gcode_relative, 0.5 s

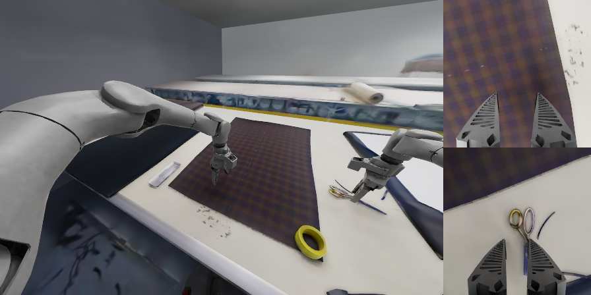R 445 -644 48, -1 0 -100, 70 -71 -1, 61. L 556 50 61, 1 1 -100, -75 66 0, 100. Base. Camera 53 26 633, 82 2 -57, 1 -100 -2

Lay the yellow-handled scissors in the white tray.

T1 G91 G1 X6.3 Y-15.3 Z1.1 A-0.5 B0.2 C-0.7 S62.3
T2 G91 G1 X0.0 Y0.0 Z0.0 A0.0 B0.0 C0.0 S101.7
